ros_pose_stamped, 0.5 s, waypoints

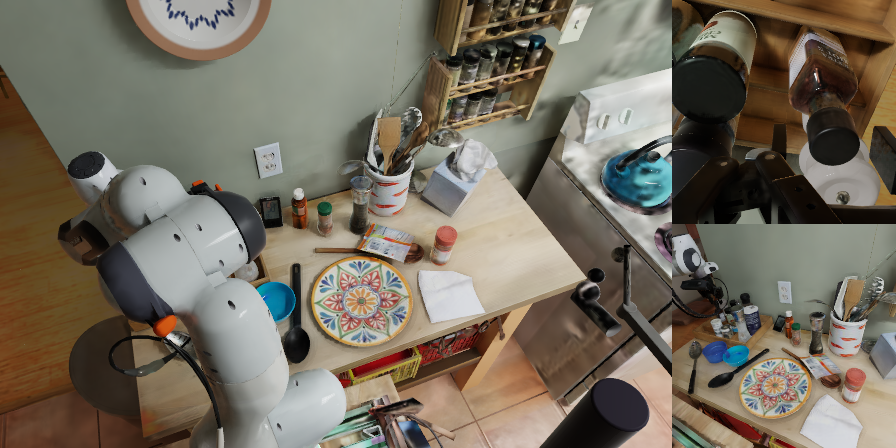R 588 246 150, 21 5 -98, -24 97 0, 54. Camera -236 -39 1126, 59 -18 -79, -29 -96 0
pose: {position: {x: 0.5883, y: 0.2457, z: 0.1504}, orientation: {x: -0.120, y: 0.987, z: 0.012, w: 0.109}}
gripper: {position: 0.0542}

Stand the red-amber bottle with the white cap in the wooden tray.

pose: {position: {x: 0.5840, y: 0.1651, z: 0.2010}, orientation: {x: -0.118, y: 0.988, z: 0.011, w: 0.101}}
gripper: {position: 0.0539}
